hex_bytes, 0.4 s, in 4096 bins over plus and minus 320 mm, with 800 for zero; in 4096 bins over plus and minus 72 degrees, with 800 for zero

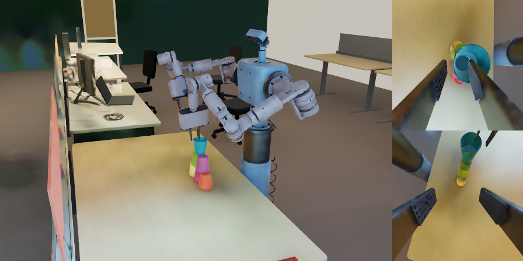R -48 585 1938, 25 90 -35, -82 1 -58, 74. L -7 669 1737, 3 93 36, 95 -14 28, 33. Camera 932, 0 34 94, 100 0 0

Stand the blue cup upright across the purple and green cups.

8008008008008008001FB77383C65E80080080095B
